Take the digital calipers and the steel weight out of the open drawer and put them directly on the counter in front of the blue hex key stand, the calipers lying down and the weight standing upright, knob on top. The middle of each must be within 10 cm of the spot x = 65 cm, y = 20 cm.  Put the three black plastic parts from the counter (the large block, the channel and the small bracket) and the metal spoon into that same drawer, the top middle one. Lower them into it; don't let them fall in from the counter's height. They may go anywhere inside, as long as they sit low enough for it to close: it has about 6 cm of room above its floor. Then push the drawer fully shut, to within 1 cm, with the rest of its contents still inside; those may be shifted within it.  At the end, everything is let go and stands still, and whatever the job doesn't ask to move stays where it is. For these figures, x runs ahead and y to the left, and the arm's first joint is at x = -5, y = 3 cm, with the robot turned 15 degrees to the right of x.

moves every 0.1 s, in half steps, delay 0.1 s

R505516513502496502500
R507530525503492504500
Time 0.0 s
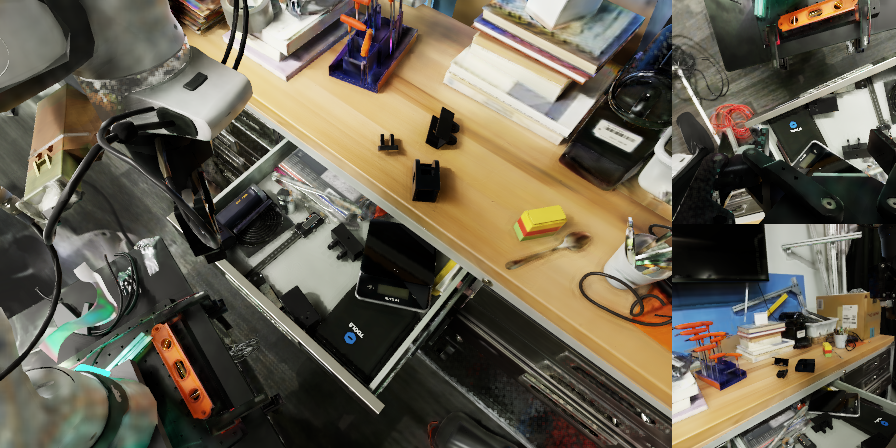C562 R460610310505597477465523591088e366539247

R517566556507482505500
R522596583510474508500
R526620603510468512500
R527630611511466514500
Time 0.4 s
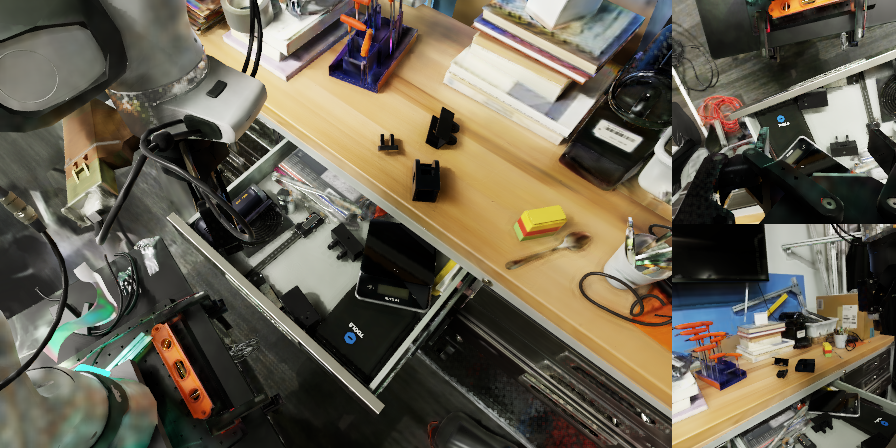C562 R463619317507598481458520588088e371536249

R530634614511464516500
R530636616512464518500
R531634618514464518500
R531634620514464518500
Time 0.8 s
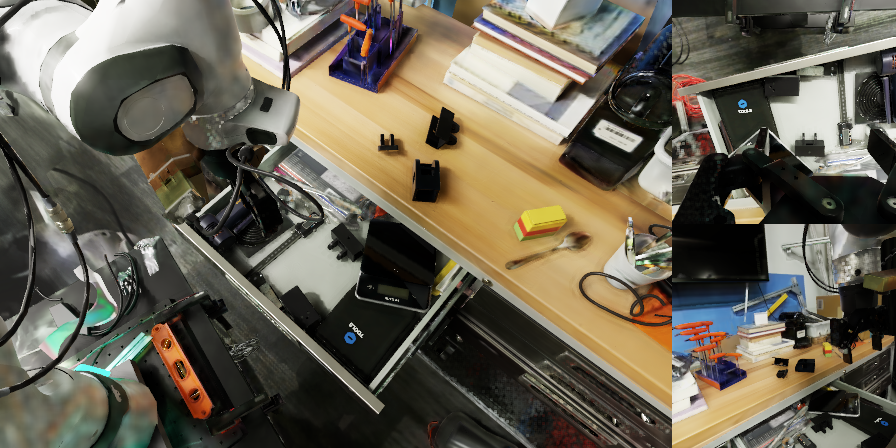C562 R467638332504599488442512580088e387529259

R530620614511468516500
R531608608511470514500
R525580589509478513500
R519558570506484509500
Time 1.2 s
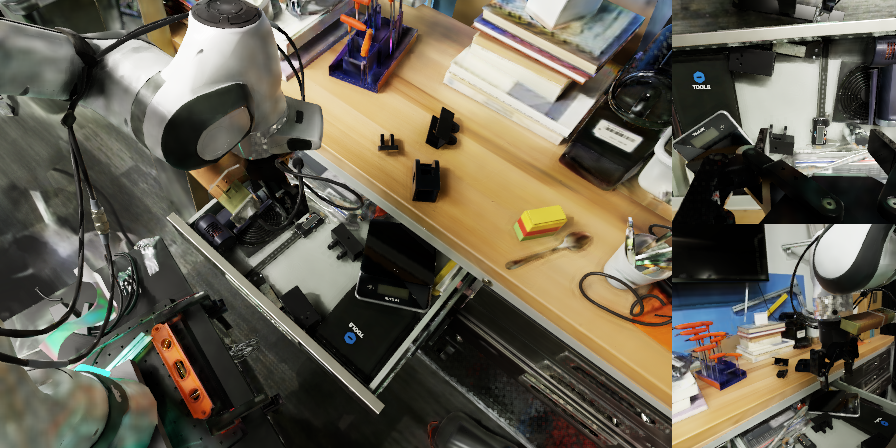C562 R471656345500600494430504571088e405527272

R513530548505490507500
R509512535505492503500
R507500525504496501500
R504496520
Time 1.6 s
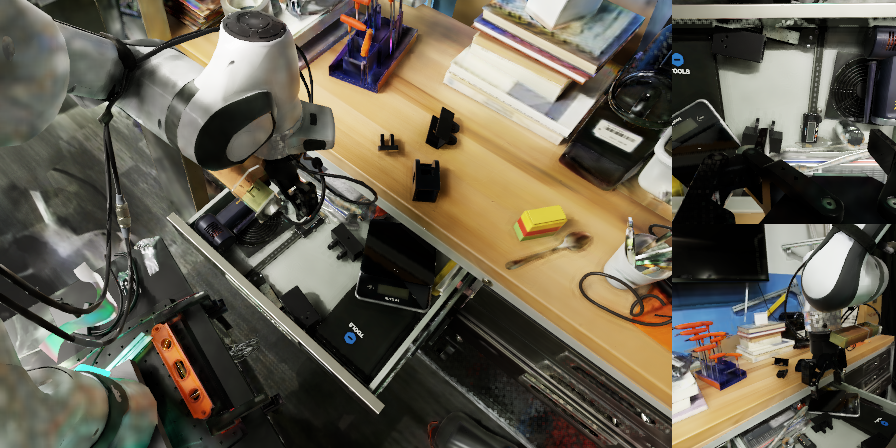C562 R472662351497600495426501568088e413528278

R503496516
R503496516
R503498514
R502500510
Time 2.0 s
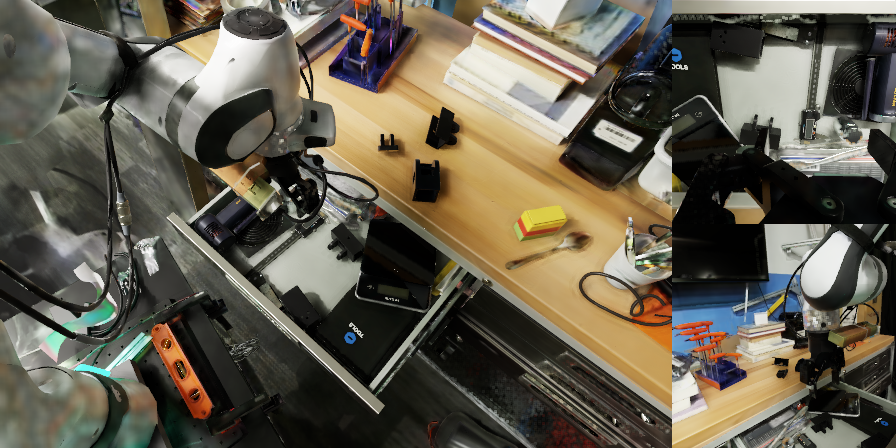C562 R473662352497600496426501567088e413528278

R501502506
hold
hold
hold
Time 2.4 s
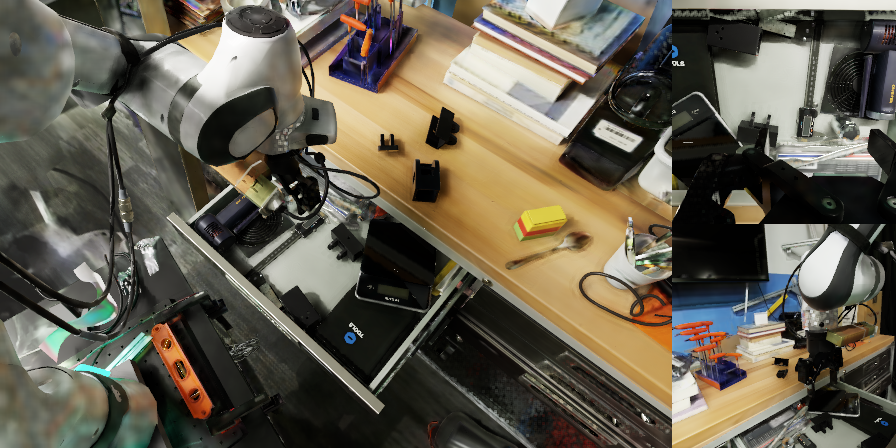C562 R473662353497600496426500567088e414529279

hold
hold
hold
R495512517500494500474
R490524534502490500474
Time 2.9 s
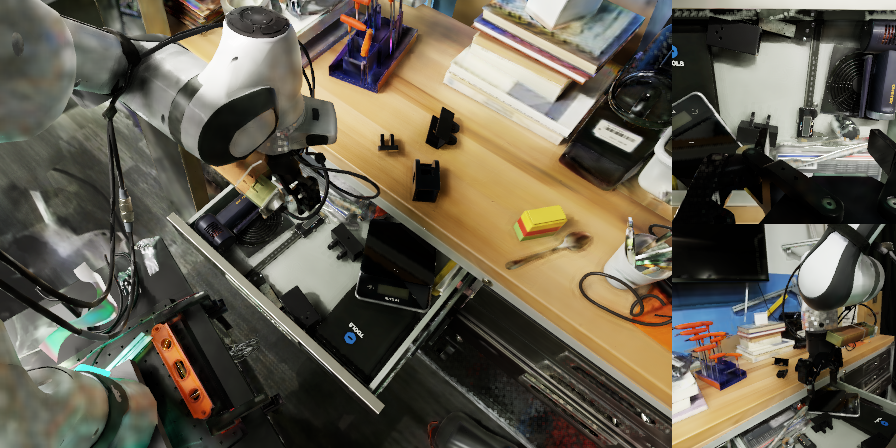C562 R473662353497600496425500567087e415529280

R482554575504482497477
R475582606504476497487
R473606623503470495500
R476622629503468495500
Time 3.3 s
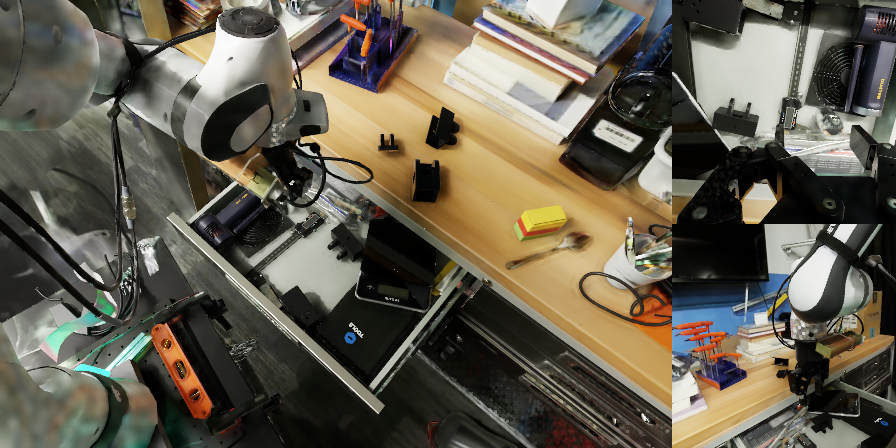C562 R469668363498600499419499559062e420531285

R486634598502480498500
R494642566500490498500
R505634536
R513622516
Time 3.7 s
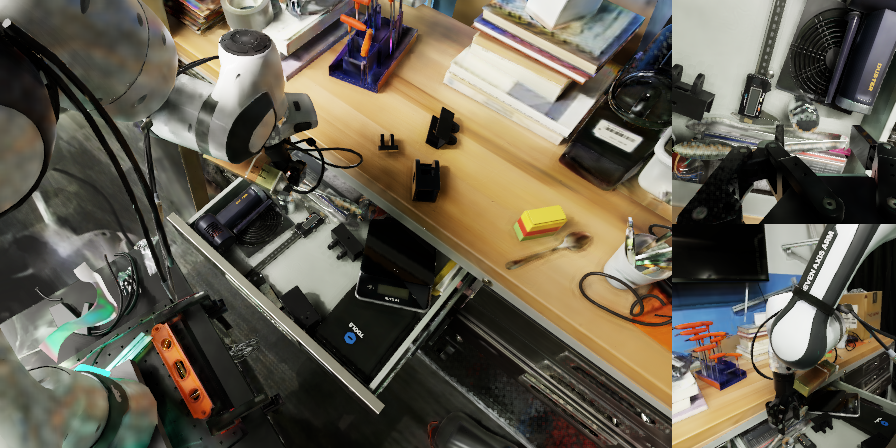C562 R465686377499600501413498549062e432540299

R514598510
R514580508
R512554508
R509538506
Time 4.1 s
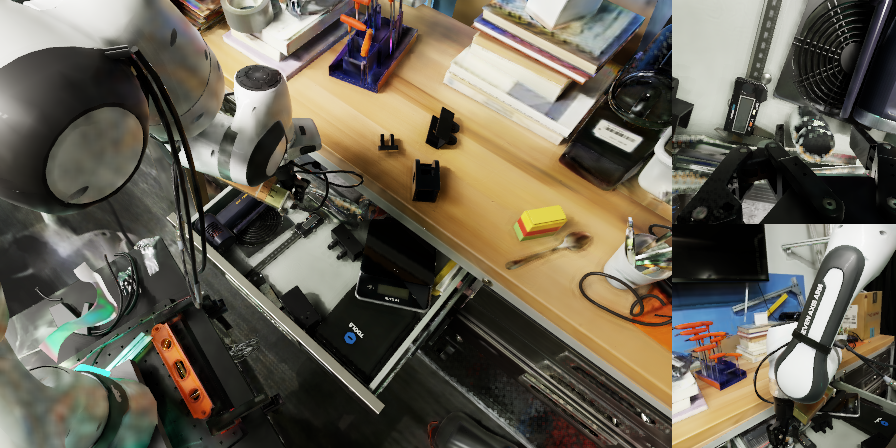C562 R465702378498600501413498548062e440548308

R507520505
R507508503
R509502502
R508498500
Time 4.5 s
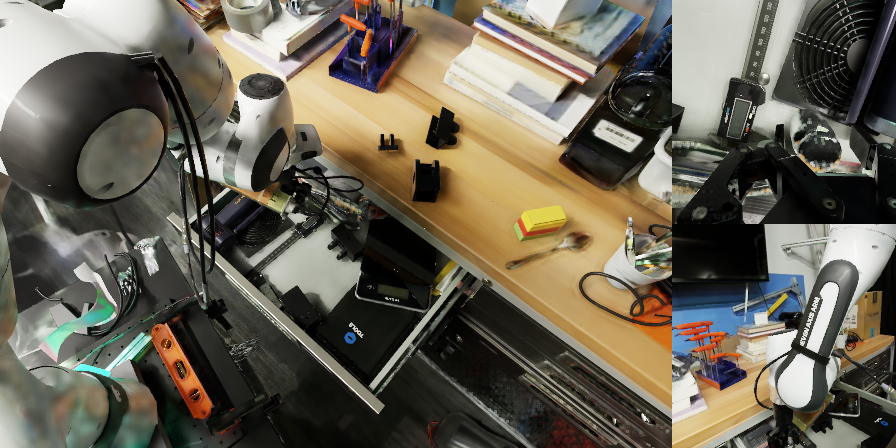C562 R465706379498600501413498548062e441551311

R508498500
R506500499
R506500499
hold
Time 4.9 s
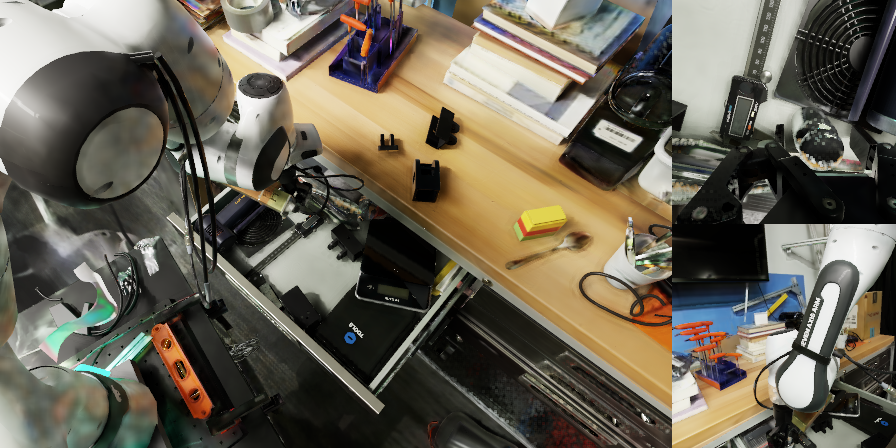C562 R466706379499600500413499549062e441551311

hold
hold
hold
hold
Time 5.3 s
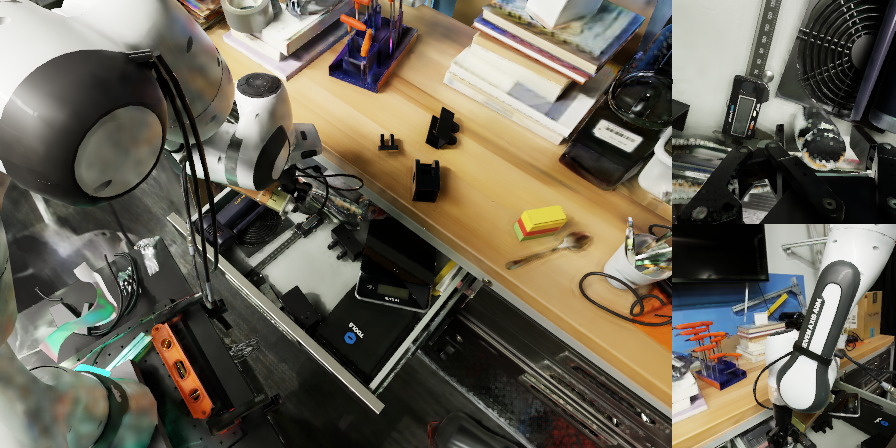C562 R467706379500600500413500549062e441551311

R498500500500500500460
R498500500500500500460
R498500500500500500460
R500500500500500500460
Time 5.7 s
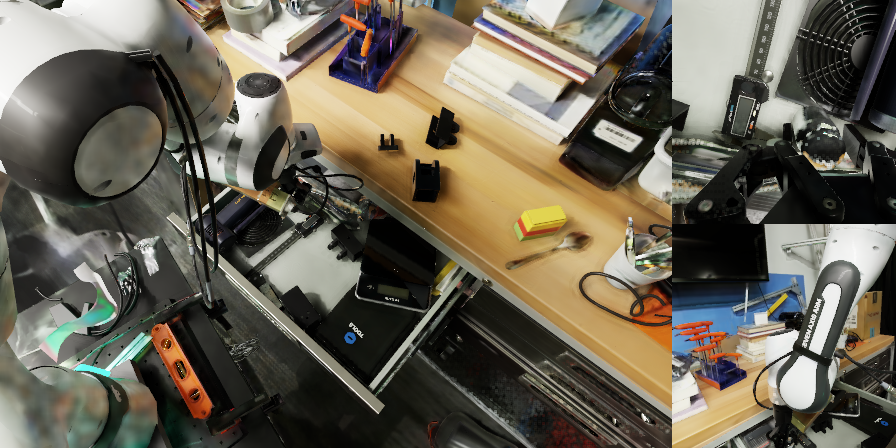C562 R466706379500600500413500549045e441551311

R500500500500500500460
R500500500500500500462
R500480500500500500462
R500462500500500500462
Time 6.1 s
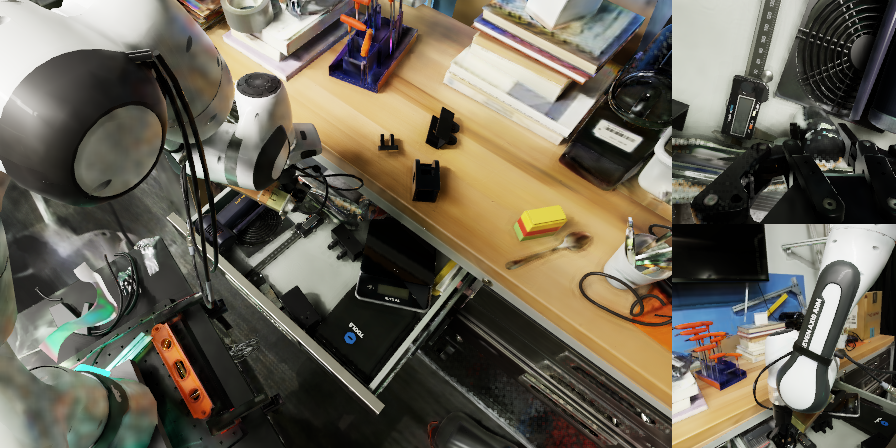C562 R466706379500600500413500549039e440551311

R500414500
R500368500
R501320504
R501292506
R503282507
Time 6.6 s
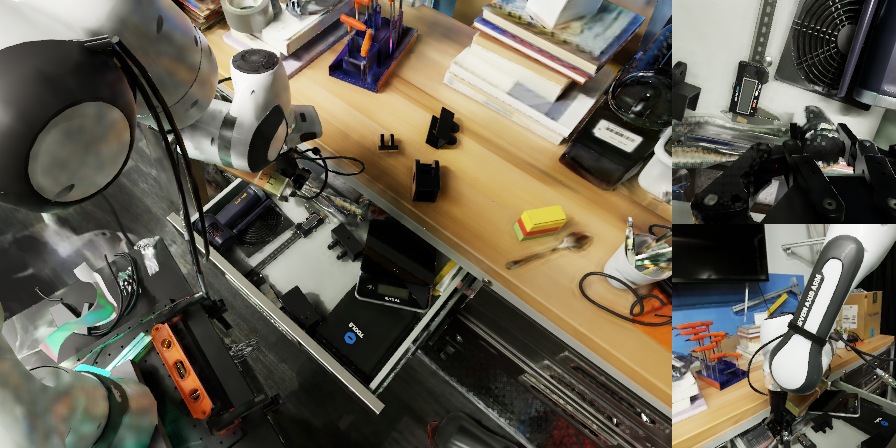C562 R468693382501600501414500551039e436545306

R504286511
R512312542497498505490
R518338574
R528390617499502506490
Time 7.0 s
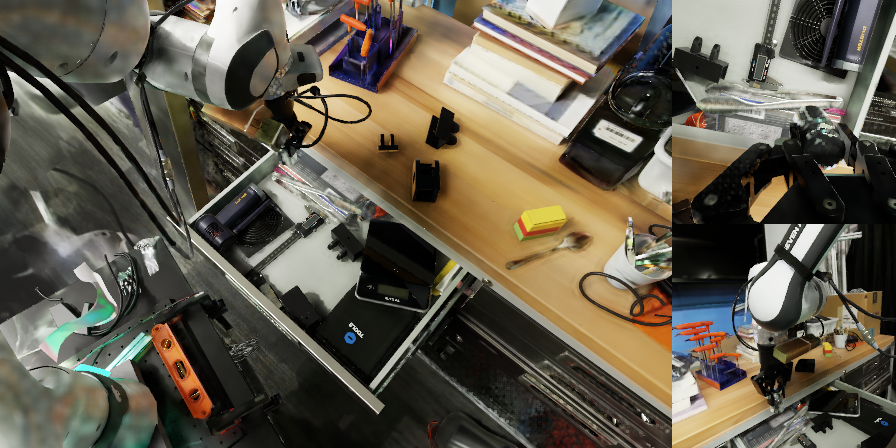C562 R470664387503600500414503552039e427536296

R536434648500506508490
R540472669500510508490
R545496683498510509490
R549508682497512507490
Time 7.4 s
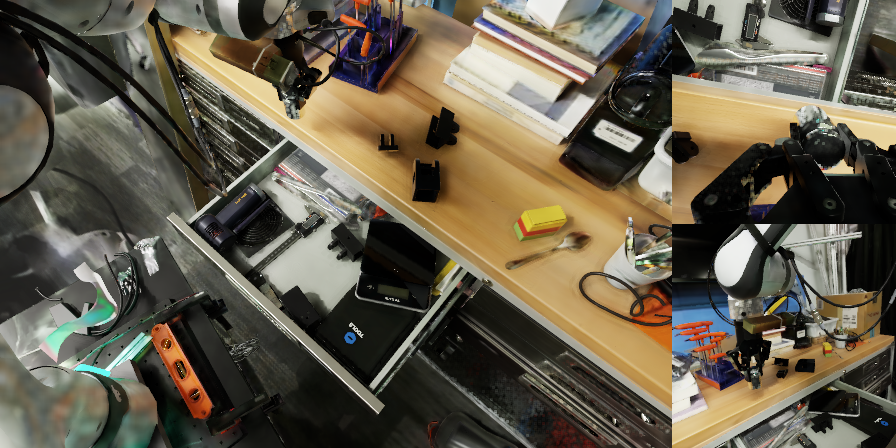C562 R475653405503600501416502554039e431541302

R552508677497512507490
R548526648497510505490
R541544620497506505490
R529554580497504505490
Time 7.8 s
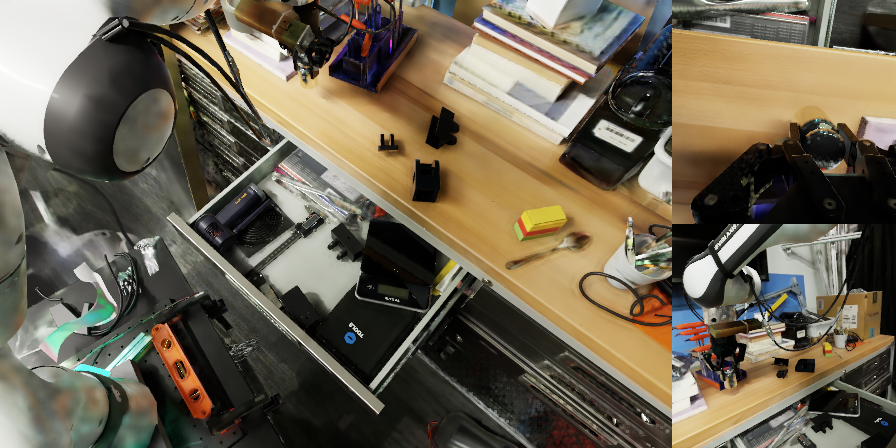C562 R481657428501600501419501559039e439557318

R520556549
R513536526
R509514515
R500500500500500500490
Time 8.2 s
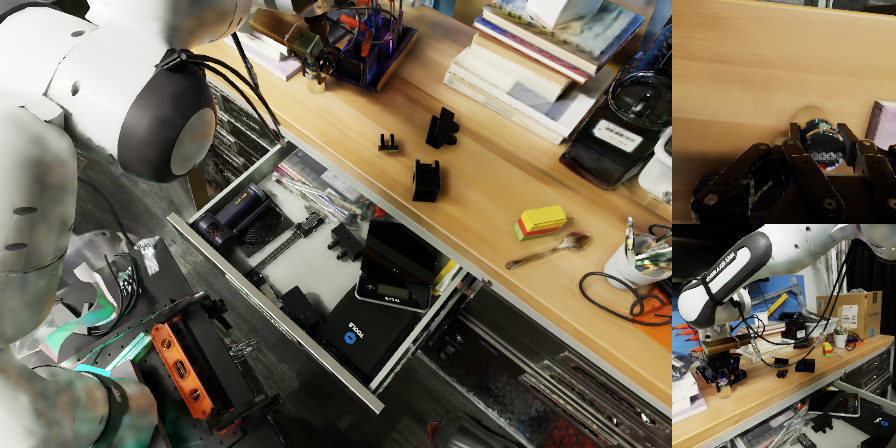C562 R483668435501600499420501560039e442569326

hold
hold
hold
R500500500500500500518
R500500500500500500518
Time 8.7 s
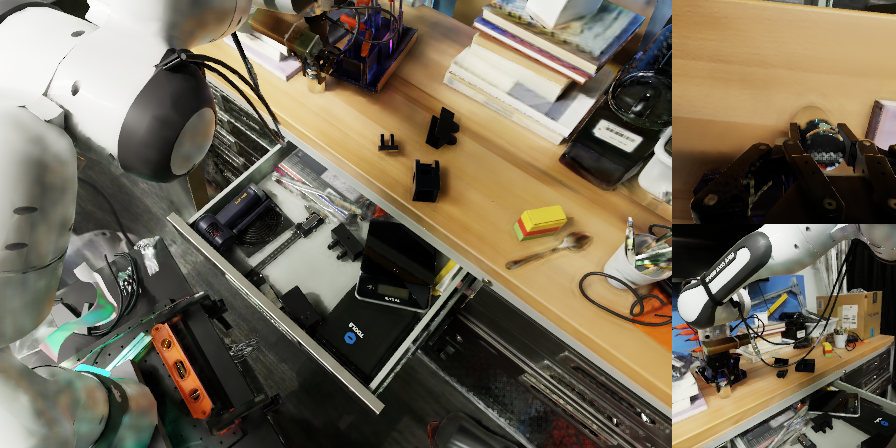C562 R484668435501600499420501560039e442569326

R500500500500500500518
R500500500500500500512
R498476500
R500454500
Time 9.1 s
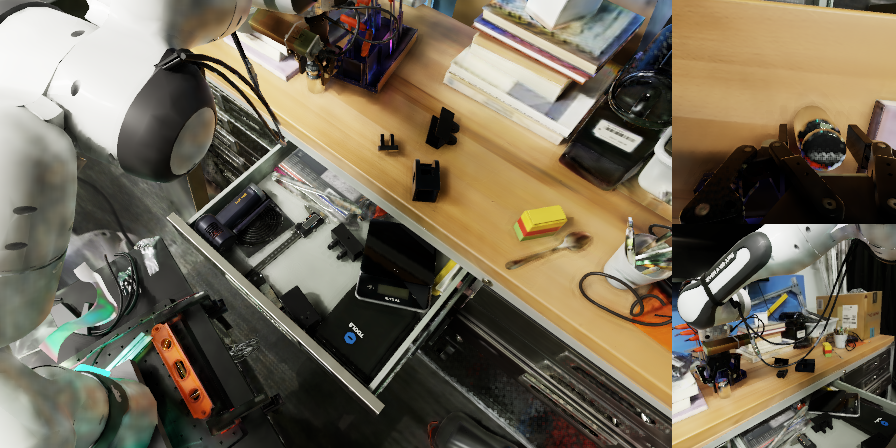C562 R484668435501600499420501560057e442569326

R512416486
R522384467
R550396421496484503516
R575422382497468505516
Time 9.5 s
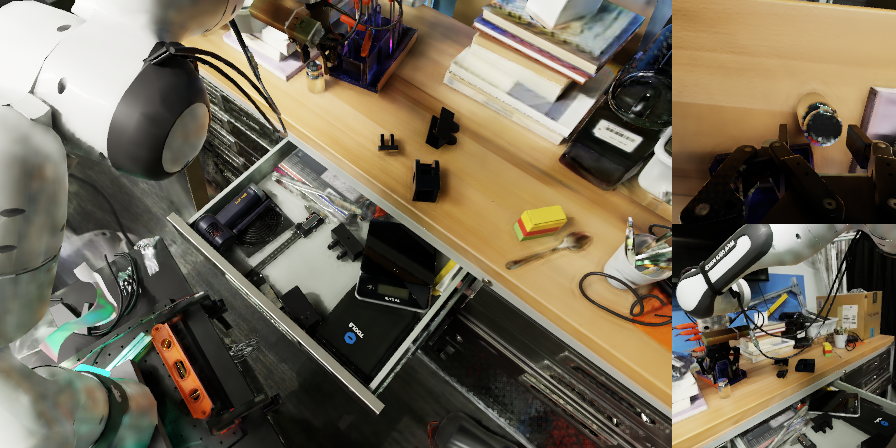C562 R487659435503600501420502560058e442566324

R592458350495458507513
R592482332496456511500
R584490333498454511500
R578490341502454510500
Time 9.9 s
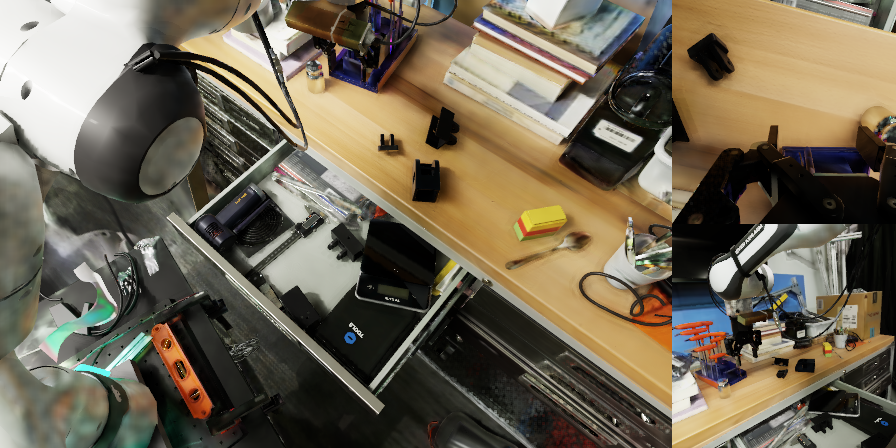C562 R505652416504600498411504546072e445558314

R572488346504454509500
R571486350504454509500
R572486352503454507500
R574486356505454507500
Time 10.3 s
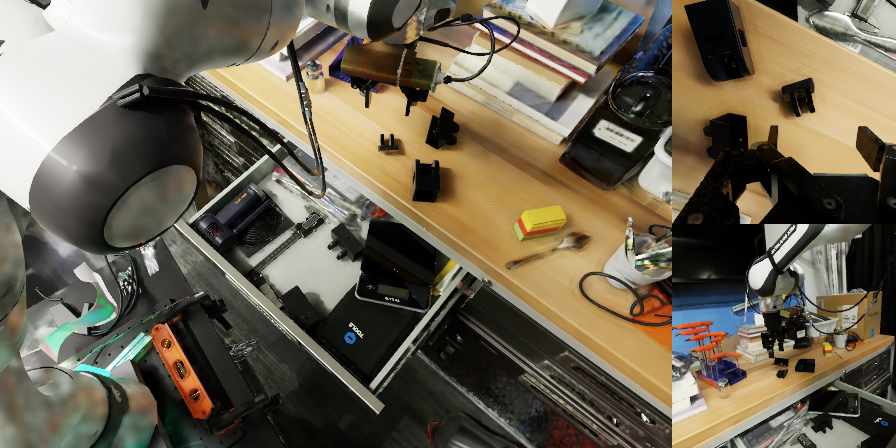C562 R522652393503600498404503527072e449552303

R565486370505456507500
R559488381505460507500
R537488414505468507500
R520490443507474505500
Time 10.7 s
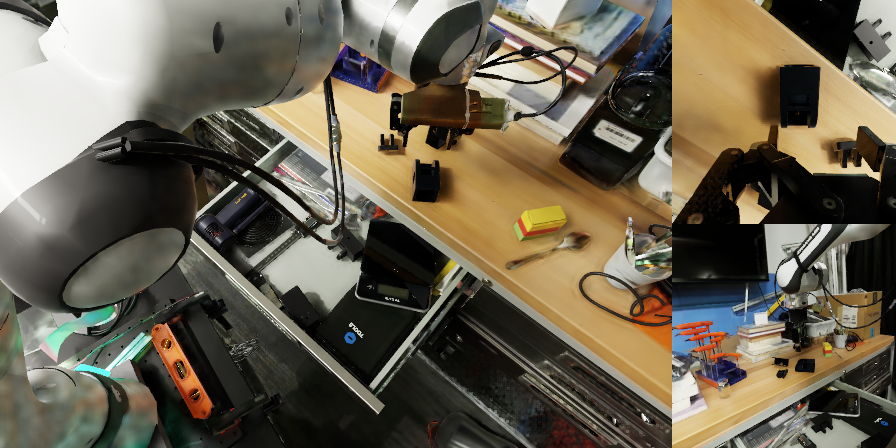C562 R537651372502600497400502509072e452549295

R497490474507482505500
R482490493507486505500
R476490503505490505500
R476490503505492505500
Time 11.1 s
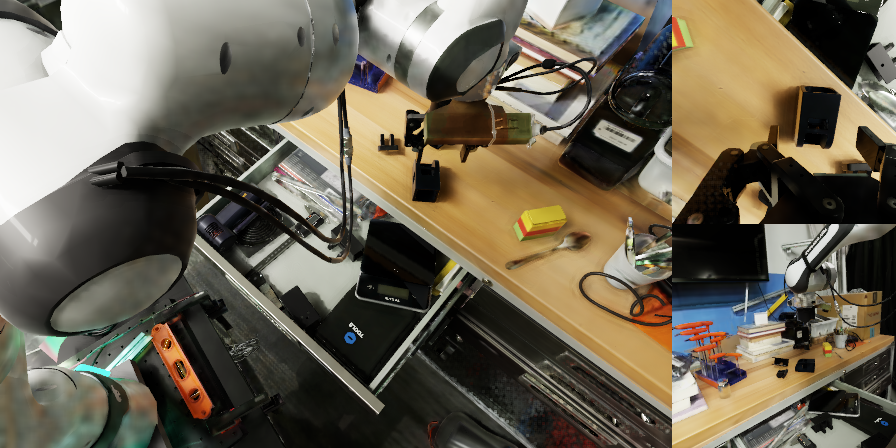C562 R540651366502600497400502503072e453549293

R480490500505494505500
R480490500505494505500
R483492497505496505500
R489494496
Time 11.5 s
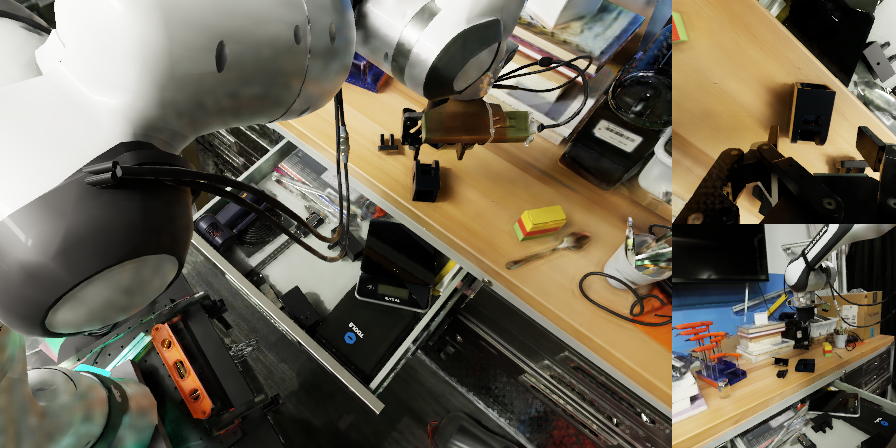C562 R539651367501600499400501501072e452548292

R493496497
hold
hold
hold
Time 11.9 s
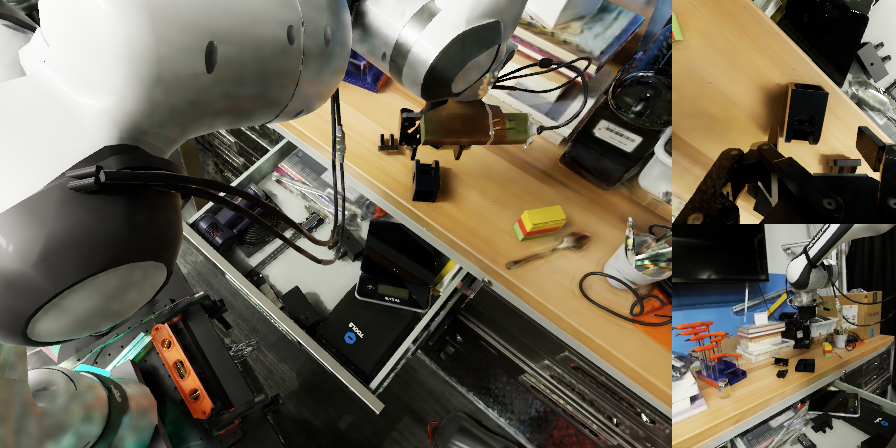C562 R537650366499600500400499500072e452547291

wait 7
R503524507500506498500
R505548513500512498500
R505578517500514498500
R505600517500514498500
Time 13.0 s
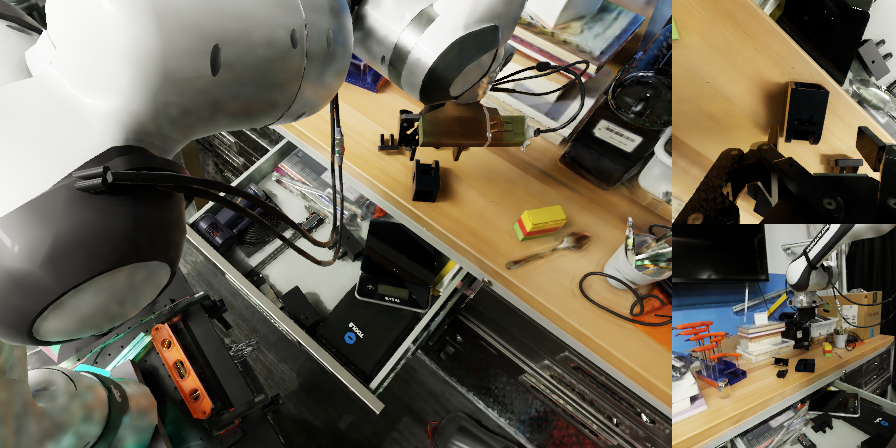C562 R537652367499600501400499501072e453548291

R505598513498510498500
R507590507495508497500
R509564502495504495500
R510544500495504495500
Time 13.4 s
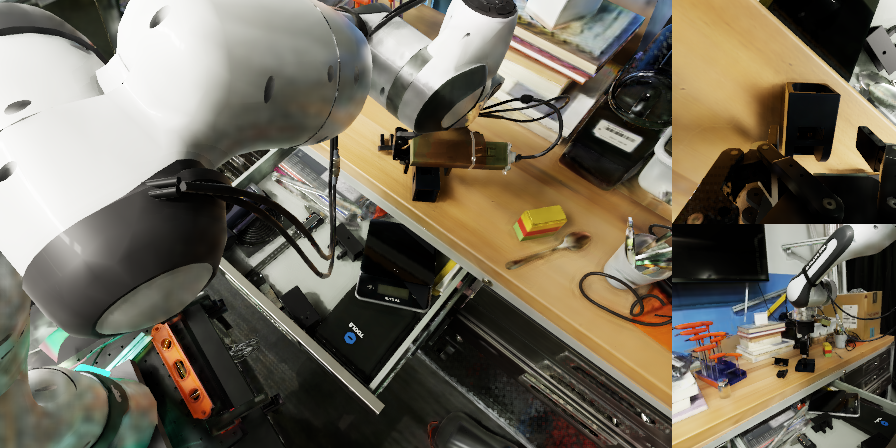C562 R537666369497600503400497505072e457552293

R510524498495502495500
R509514496495502493500
R509508496495502493500
R509506496493502493500
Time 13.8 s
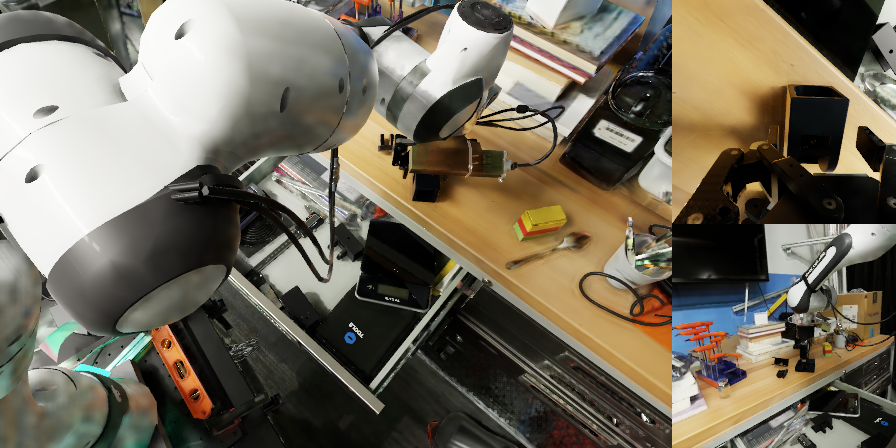C562 R537669369497600503400497506072e458554294

R507508497493502493500
R507508497493502493500
R506506499495502495500
R504504499
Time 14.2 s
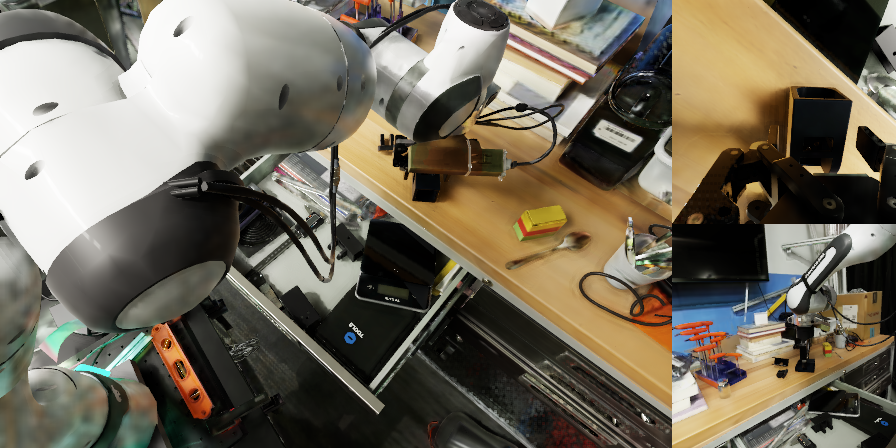C562 R537669369499600501400499506072e458554295

R504504499
R504502497
hold
hold
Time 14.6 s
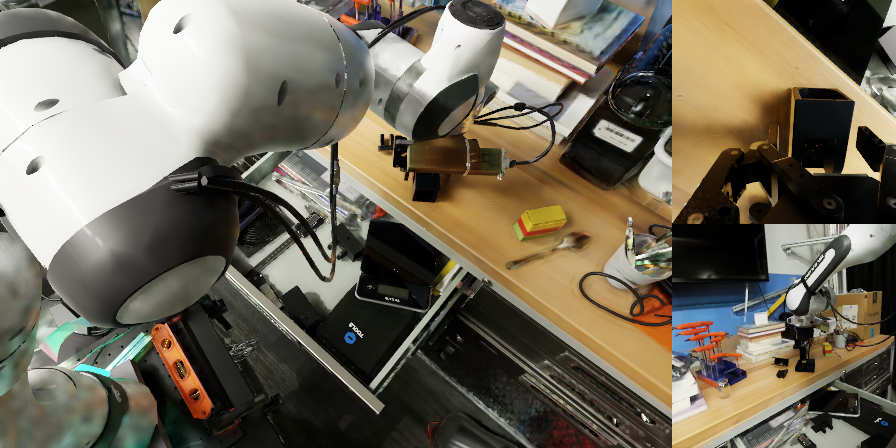C562 R538670369500600500400500507072e458554295

hold
hold
R500500502500500502460
R500500502500500502460
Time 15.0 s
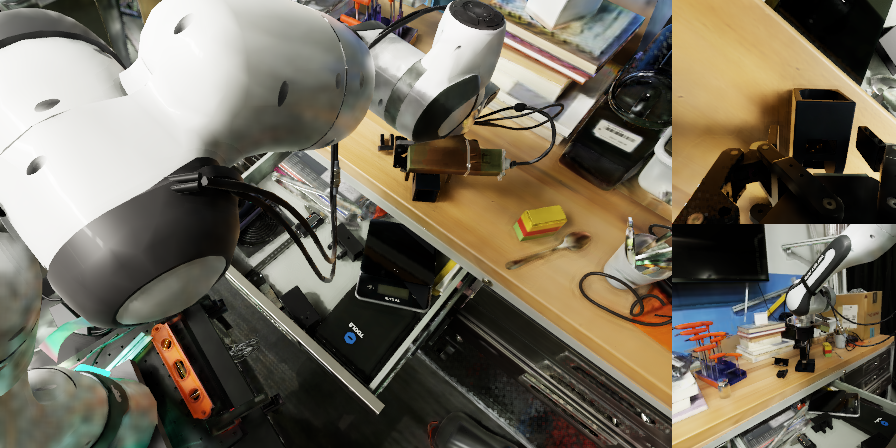C562 R538670369500600500400500507071e458554295

R500500502500500502460
R500500502500500502460
R500498502500500500460
R500498502500500502460
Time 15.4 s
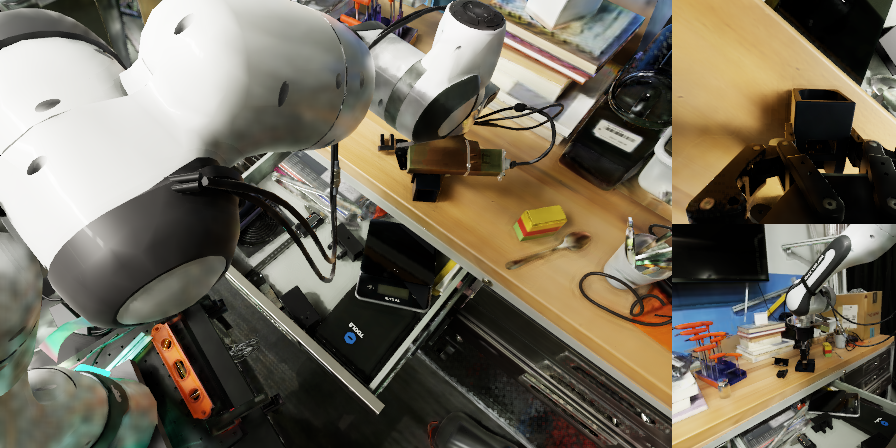C562 R538670369500600500400500507046e458554295

R500478502500500500460
R500458502500500500460
R479432486500506502490
R453412468498512502490
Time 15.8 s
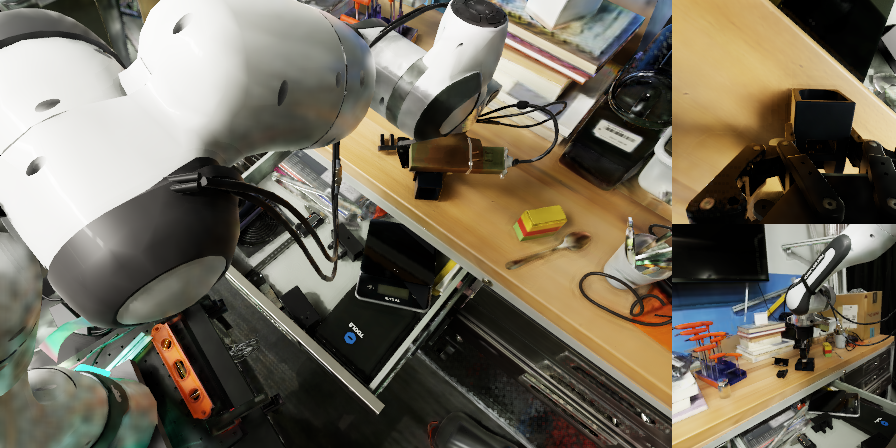C562 R539668369501600500400501507046e457553295

R406426434499528504490
R362450404501542504490
R330484378499552504490
R317504364500558502490
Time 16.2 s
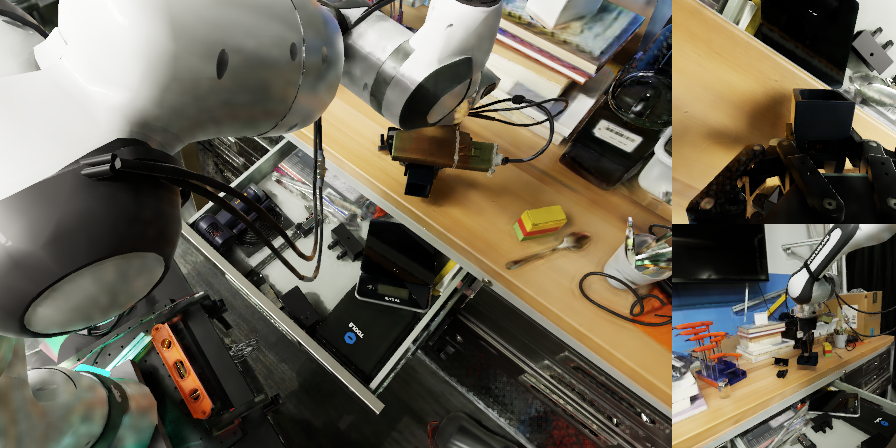C562 R531660364500600500402500520046e449546291

R321534359500554500490
R326554358502550498490
R340578364502544498490
R351594370502542498490
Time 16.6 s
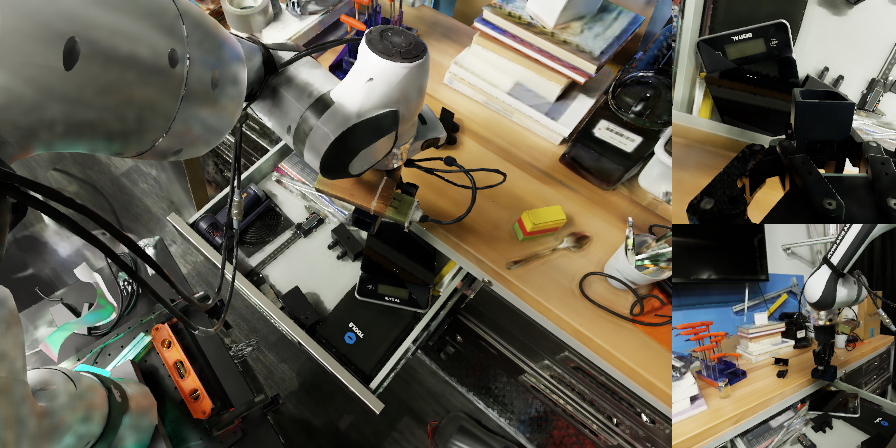C562 R508667348498600499410499544046e435535284

R382616394501534496490
R413630417501526496490
R447632445502516498490
R473632466500508498490
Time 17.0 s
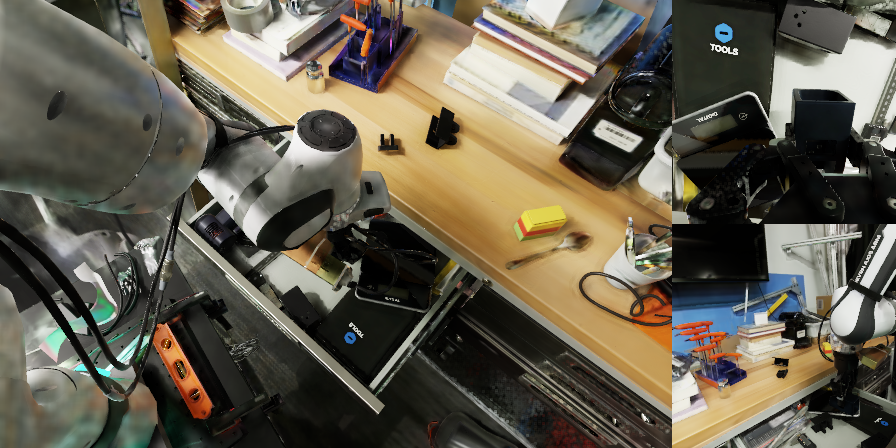C562 R492684335499600500418500558046e433534283

R489618484
R493604493
R498576500
R502554502
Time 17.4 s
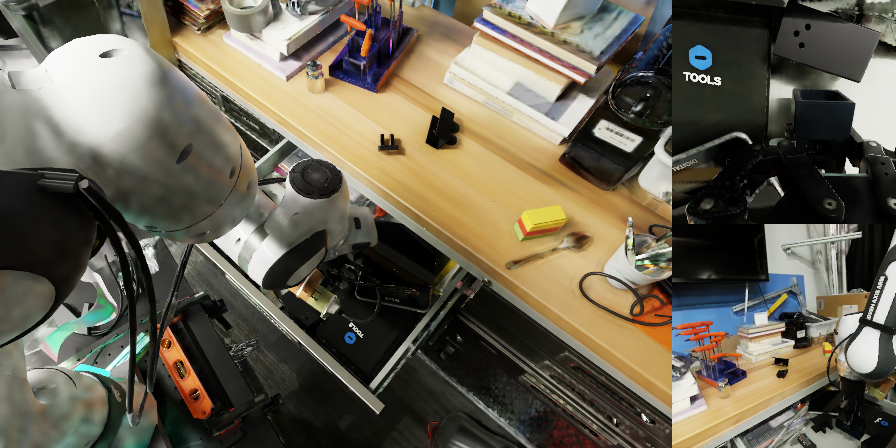C562 R489701331499600500419500559046e444541288

R504530501
R504514499
R502504500
hold
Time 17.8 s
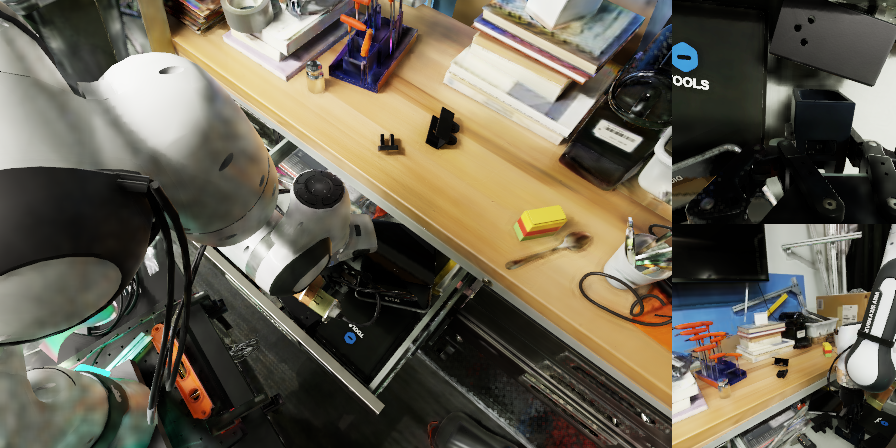C562 R489706332499600500420499559046e449545291

hold
hold
R497498496
R497498496
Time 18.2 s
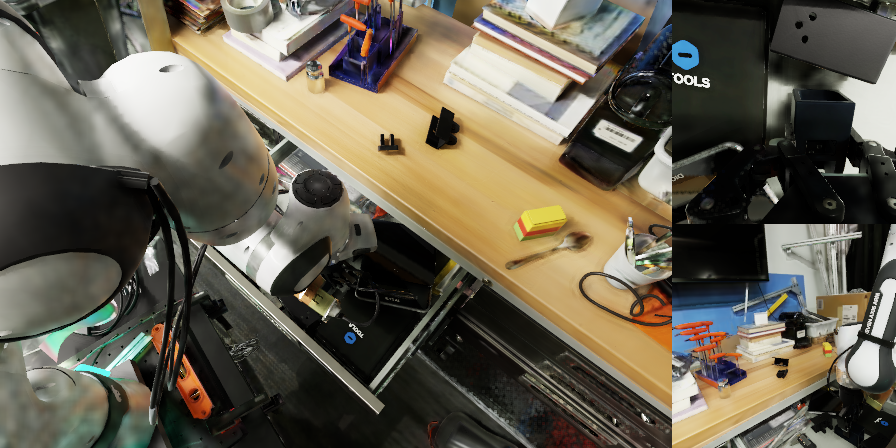C562 R490706332500600500420500560046e448545291

R497498496
R495498497
R495498497
R495498497
R498498498
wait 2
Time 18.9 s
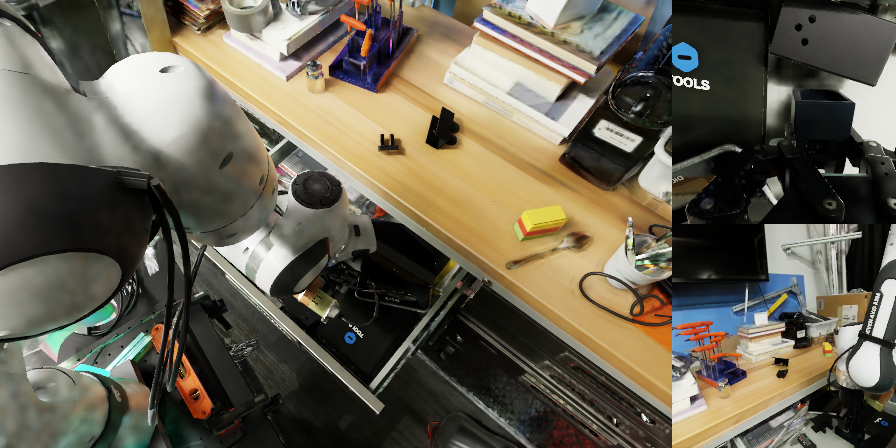C562 R489706332500600500420500560046e448545291

hold
R500496498500500500514
R500498498500500500510
R500498498500500500510
R500498498500500500505
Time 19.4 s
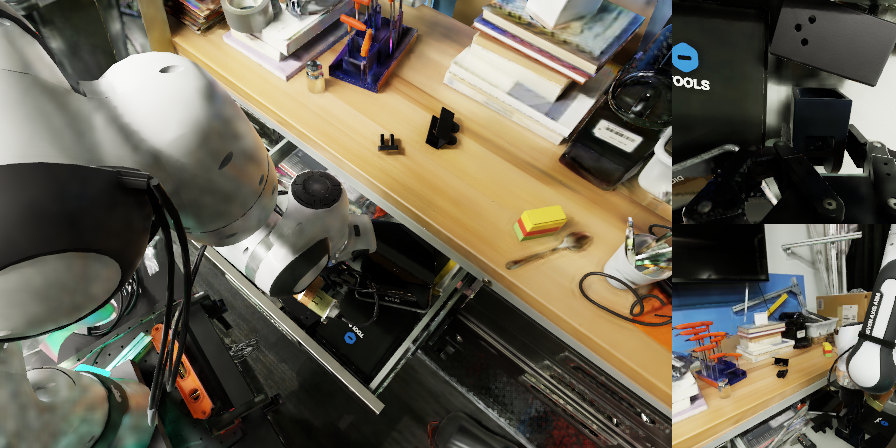C562 R489706332500600500420500560054e448545291

R500476498
R500454498
R497408505
R493370505
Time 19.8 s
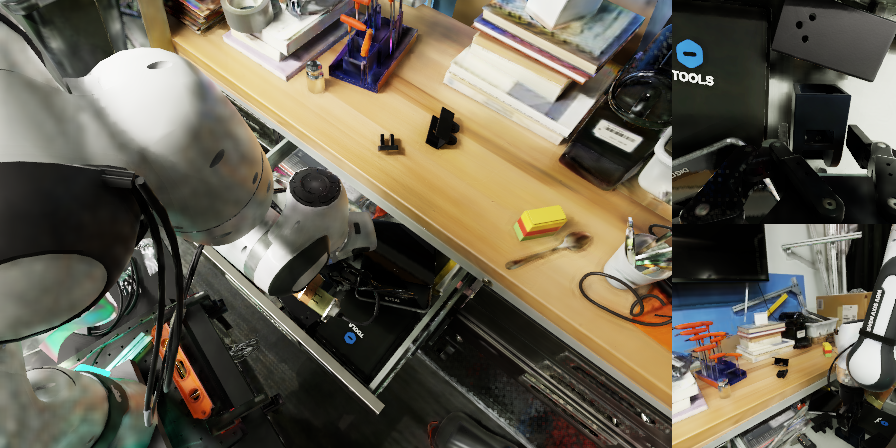C562 R490703332501600501420501560056e446543290

R481376540499504504507
R469394573499508504507
R453440615499512504505
R446476645499516506500
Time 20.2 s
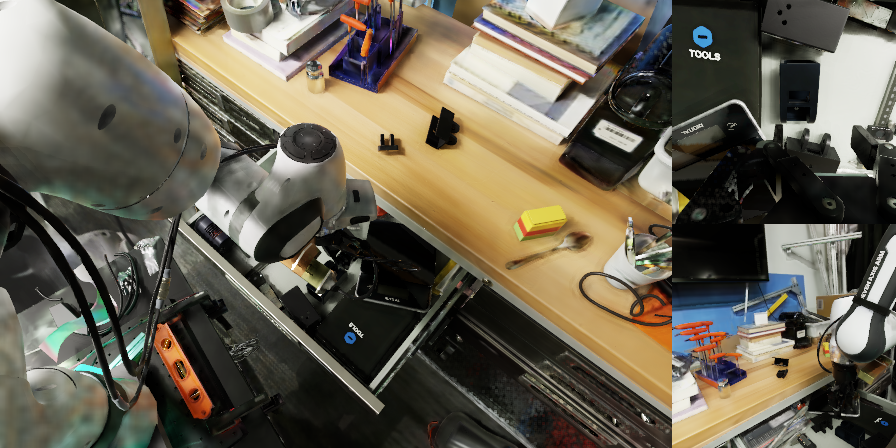C562 R489686339503600501422502562064e435535285

R450500654498518509500
R458512653498516509500
R476520619495512507500
R487524590495510507500
